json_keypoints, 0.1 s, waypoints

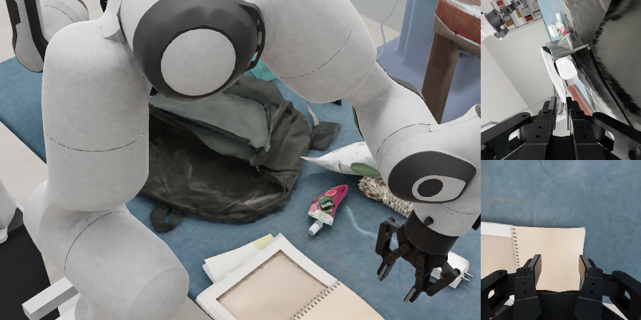R 387 -450 127, -20 14 -97, 4 -99 -15, 44. L 443 181 135, 43 -89 -16, 28 30 -91, 11. Camera -249 -767 999, 50 54 -68, 73 -68 0
{"right": {"points": [411.1, -466.6, 242.9, 385.4, -418.4, 131.4, 387.8, -481.3, 121.8]}, "left": {"points": [391.2, 287.6, 154.3, 447.6, 185.9, 120.8, 439.1, 176.6, 149.0]}}

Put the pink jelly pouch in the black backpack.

{"right": {"points": [423.8, -405.3, 235.4, 407.8, -357.0, 120.9, 417.7, -427.6, 112.3]}, "left": {"points": [391.6, 288.2, 153.8, 446.3, 184.6, 126.0, 440.6, 178.6, 144.3]}}
